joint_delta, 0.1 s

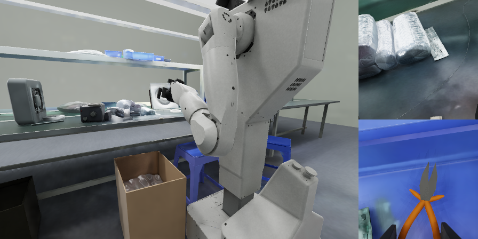R joints -63 -57 79 77 -97 -28 -20, 785 -380 51, 70 6 -72, 3 -100 -6, 34. L joints -26 16 2 -141 -3 45 1, 443 259 144, 94 3 -35, -8 -95 -30, 90. Camera -498 652 206, 86 -47 -20, -48 -88 0

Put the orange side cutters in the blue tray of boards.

R520506477493517497503489 L500500500500500500500499
